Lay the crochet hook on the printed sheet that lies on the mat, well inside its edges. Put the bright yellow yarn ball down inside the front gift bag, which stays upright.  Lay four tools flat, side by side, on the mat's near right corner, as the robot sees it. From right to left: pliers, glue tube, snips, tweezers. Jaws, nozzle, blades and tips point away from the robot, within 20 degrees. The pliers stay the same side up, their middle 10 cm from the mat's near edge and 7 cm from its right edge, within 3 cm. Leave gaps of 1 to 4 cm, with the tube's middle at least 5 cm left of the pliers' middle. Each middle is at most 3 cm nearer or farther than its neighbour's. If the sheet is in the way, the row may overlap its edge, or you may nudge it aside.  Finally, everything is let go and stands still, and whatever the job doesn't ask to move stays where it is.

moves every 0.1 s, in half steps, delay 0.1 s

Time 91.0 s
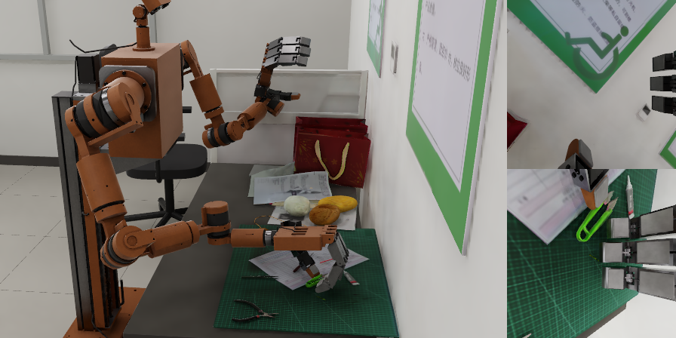C520 R541710608501600498455502589024e412671573 L538612790592538492537407493121e476658785

R490500497
R490500499
R492498499
R492498499
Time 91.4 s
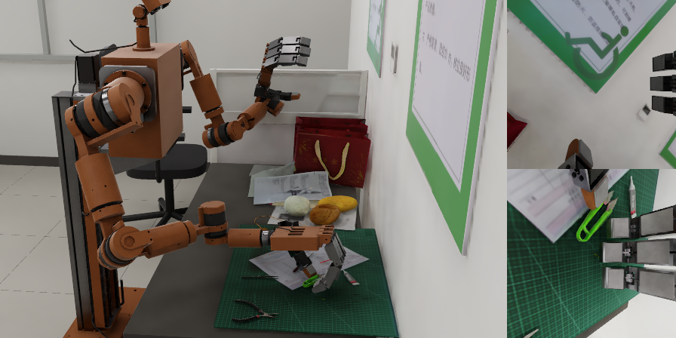C520 R539710608501600498455502589024e410671572 L538612790592538492537407493121e476658785

R494500499
R494500499
R494498499
R494498499
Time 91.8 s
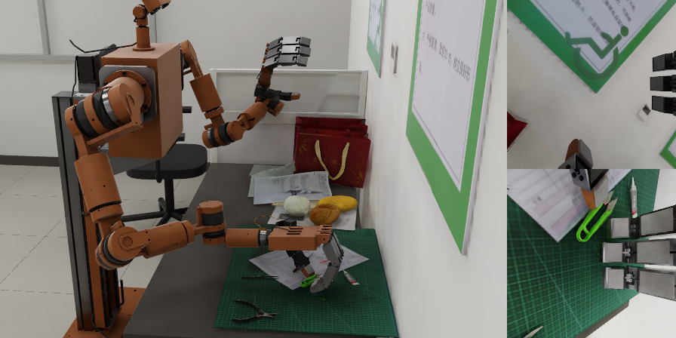C520 R538709608501600498455502589024e409671572 L538612790592538492537407493121e476658785

R496498498
R496498498
R496498498
R494500499
